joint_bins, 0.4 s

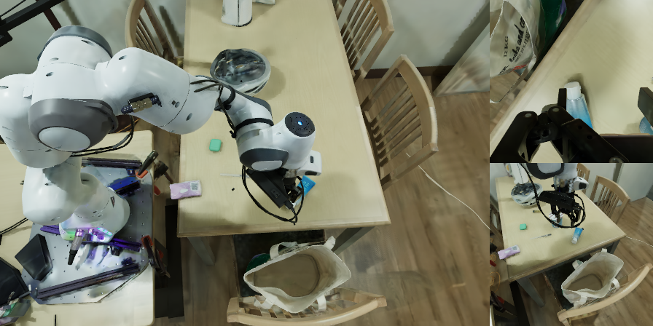R joints 0 18 -3 -123 -4 137 -31, 556 -30 182, -6 -5 -100, -54 84 -1, 72. Camera 404 -384 1111, 6 45 -89, 99 -14 0

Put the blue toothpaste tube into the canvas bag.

126 159 134 152 131 139 115 209
